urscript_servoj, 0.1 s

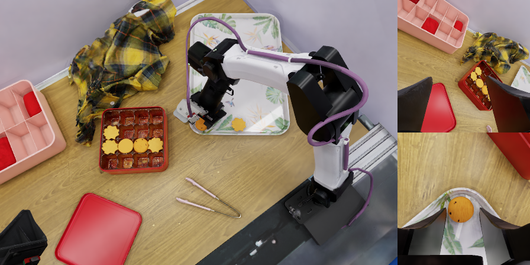R joints 10 121 86 -59 -39 -98, 359 -156 31, -18 61 -77, 96 28 1, 52. L joints -5 45 47 -17 -6 -33, 306 280 290, 96 3 -27, 17 -85 50, 84. Camera 150 -5 752, 24 -16 -96, -58 -82 -1
servoj([0.1829, 2.1169, 1.5012, -1.0268, -0.6842, -1.7124]) # right
rq_move(99) # right
servoj([-0.0898, 0.7921, 0.8275, -0.3010, -0.1101, -0.5744]) # left
rq_move(0) # left

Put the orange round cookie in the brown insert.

servoj([0.1877, 2.1241, 1.4851, -1.0092, -0.6783, -1.6949]) # right
rq_move(100) # right
